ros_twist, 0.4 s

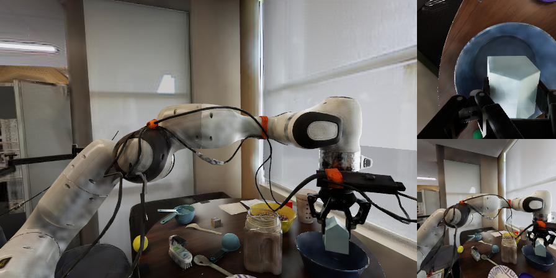R 686 -242 124, -1 1 -100, -66 76 1, 52. Camera 163 -554 410, 45 89 -7, 89 -45 -2

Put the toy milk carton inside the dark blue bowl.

twist: {linear: {x: -0.013, y: 0.009, z: -0.123}, angular: {x: 0.00, y: 0.00, z: 0.00}}
gripper: {position: 0.012}
